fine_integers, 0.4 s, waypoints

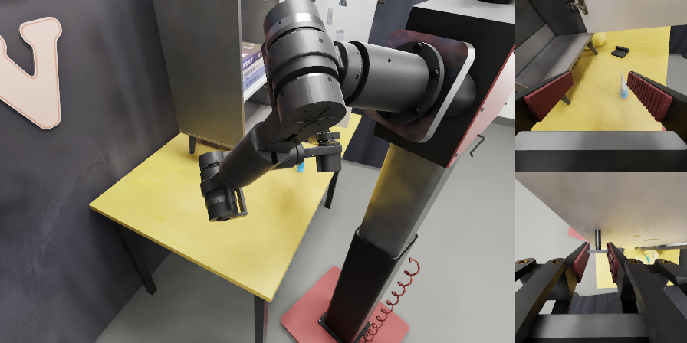R 380 -342 566, -11 32 -94, 95 31 0, 29. L 372 -7 210, 68 -46 -57, -69 -67 -29, 84. Camera -227 733 855, 56 -51 -66, -67 -74 0
38029,-34161,56617,-16648,-23047,-2910,2920,37217,-712,20993,23895,-12295,14030,8420

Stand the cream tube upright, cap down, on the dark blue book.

38031,-34138,56625,-16634,-23070,-2910,1827,33277,-2055,11479,23624,-9791,11599,8517
